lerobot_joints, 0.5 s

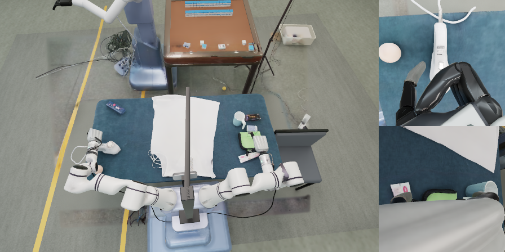R joints 5 -64 3 -90 -84 83 -3, 325 -420 165, 42 48 -77, 89 -4 45, 104, tips -22 66 142, -29 157 145, -28 70 86, -43 79 73, -62 80 69. L joints -23 -55 -12 -78 67 42 37, 410 581 164, 6 15 -99, 100 -8 5, 58, tips 22 85 127, 42 134 147, 33 78 77, 44 84 63, 57 82 49. Camera -166 0 1375, 47 -3 -88, -7 -100 -1
{"right_j1.pos": 4.6, "right_j2.pos": -64.2, "right_j3.pos": 2.5, "right_j4.pos": -90.0, "right_j5.pos": -84.2, "right_j6.pos": 83.5, "right_j7.pos": -2.5, "right_grip.pos": 100, "right_thumb_x.pos": -22.0, "right_thumb_y.pos": 65.9, "right_thumb_z.pos": 141.9, "right_index_x.pos": -28.6, "right_index_y.pos": 157.4, "right_index_z.pos": 144.6, "right_middle_x.pos": -27.6, "right_middle_y.pos": 70.0, "right_middle_z.pos": 85.8, "right_ring_x.pos": -43.3, "right_ring_y.pos": 79.1, "right_ring_z.pos": 73.4, "right_little_x.pos": -62.0, "right_little_y.pos": 79.8, "right_little_z.pos": 68.8, "left_j1.pos": -22.9, "left_j2.pos": -55.0, "left_j3.pos": -12.2, "left_j4.pos": -78.4, "left_j5.pos": 67.0, "left_j6.pos": 42.1, "left_j7.pos": 37.0, "left_grip.pos": 58, "left_thumb_x.pos": 21.8, "left_thumb_y.pos": 85.3, "left_thumb_z.pos": 127.4, "left_index_x.pos": 42.1, "left_index_y.pos": 133.7, "left_index_z.pos": 147.2, "left_middle_x.pos": 32.9, "left_middle_y.pos": 78.5, "left_middle_z.pos": 77.1, "left_ring_x.pos": 43.9, "left_ring_y.pos": 84.5, "left_ring_z.pos": 63.2, "left_little_x.pos": 56.7, "left_little_y.pos": 81.9, "left_little_z.pos": 49.0}

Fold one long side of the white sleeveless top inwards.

{"right_j1.pos": 6.7, "right_j2.pos": -63.0, "right_j3.pos": 2.8, "right_j4.pos": -93.3, "right_j5.pos": -82.7, "right_j6.pos": 81.1, "right_j7.pos": -5.2, "right_grip.pos": 57, "right_thumb_x.pos": -19.8, "right_thumb_y.pos": 83.6, "right_thumb_z.pos": 132.2, "right_index_x.pos": -31.2, "right_index_y.pos": 136.9, "right_index_z.pos": 146.3, "right_middle_x.pos": -27.6, "right_middle_y.pos": 70.0, "right_middle_z.pos": 85.8, "right_ring_x.pos": -43.3, "right_ring_y.pos": 79.1, "right_ring_z.pos": 73.4, "right_little_x.pos": -62.0, "right_little_y.pos": 79.8, "right_little_z.pos": 68.8, "left_j1.pos": -22.9, "left_j2.pos": -52.2, "left_j3.pos": -11.7, "left_j4.pos": -84.8, "left_j5.pos": 68.3, "left_j6.pos": 42.5, "left_j7.pos": 38.2, "left_grip.pos": 17, "left_thumb_x.pos": 17.2, "left_thumb_y.pos": 94.9, "left_thumb_z.pos": 115.0, "left_index_x.pos": 42.5, "left_index_y.pos": 112.6, "left_index_z.pos": 141.0, "left_middle_x.pos": 32.9, "left_middle_y.pos": 78.5, "left_middle_z.pos": 77.1, "left_ring_x.pos": 43.9, "left_ring_y.pos": 84.5, "left_ring_z.pos": 63.2, "left_little_x.pos": 56.7, "left_little_y.pos": 81.9, "left_little_z.pos": 49.0}
